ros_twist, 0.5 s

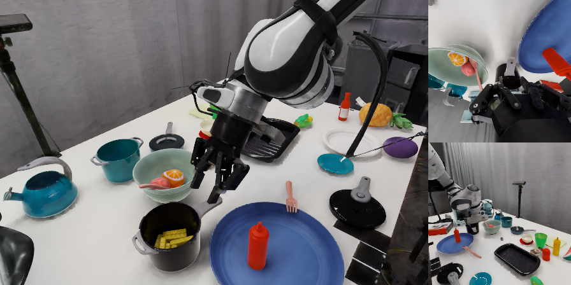R 598 299 111, 8 52 -85, -98 18 1, 54. Camera 311 588 487, 56 -63 -53, -76 -65 -3

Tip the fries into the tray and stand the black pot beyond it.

twist: {linear: {x: -0.001, y: -0.001, z: -0.040}, angular: {x: 0.00, y: -0.01, z: 0.00}}
gripper: {position: 0.055}
